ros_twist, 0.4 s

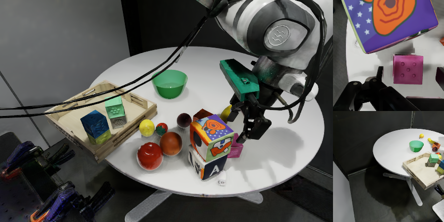R 587 -356 102, -17 21 -96, 73 68 2, 78. Camera 190 -448 487, 58 50 -65, 63 -77 -3

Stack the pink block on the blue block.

twist: {linear: {x: 0.000, y: -0.001, z: -0.015}, angular: {x: -0.01, y: 0.00, z: 0.00}}
gripper: {position: 0.078}
